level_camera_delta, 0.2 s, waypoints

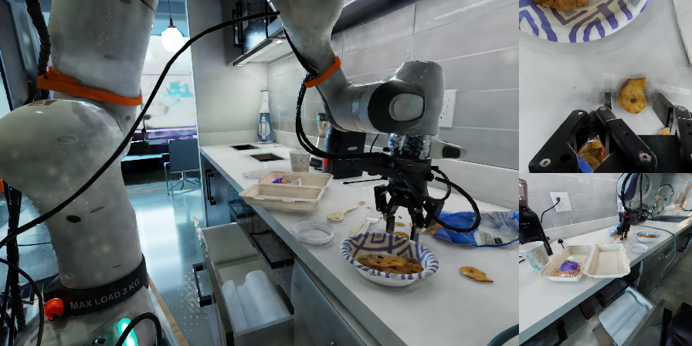R 302 280 547, -1 100 0, -51 0 86, 48. Camera 290, -1 24 97, 100 4 0

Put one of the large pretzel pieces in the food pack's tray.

R501496501500500500491
